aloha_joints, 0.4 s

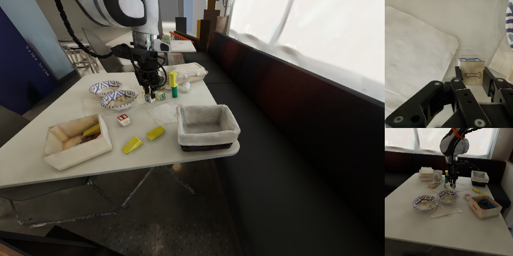R joints -11 46 -7 -91 6 127 -7, 617 -181 53, -17 5 -98, 22 97 2, 30. Camera 191 -487 329, 70 18 -69, 27 -96 3
[-0.185, 0.805, -0.122, -1.595, 0.105, 2.223, -0.130, 0.34]

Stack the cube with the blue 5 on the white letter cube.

[-0.156, 0.556, -0.146, -1.979, 0.111, 2.357, -0.038, 0.00]
